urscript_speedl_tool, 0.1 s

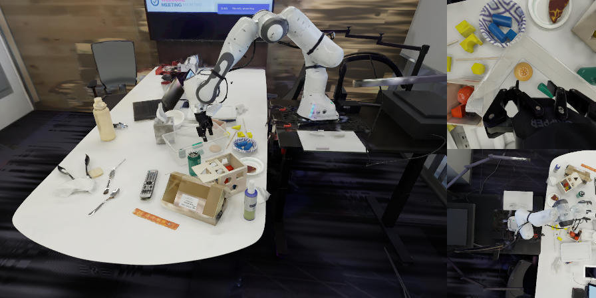R -83 750 1252, 26 96 -11, -36 -1 -93, 75. Camera 838, 0 55 84, 100 0 0

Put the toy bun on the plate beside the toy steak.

speedl(in_tool([-0.039, -0.003, 0.079, 0.00, 0.03, -0.07]), a=5)
rq_move(37)
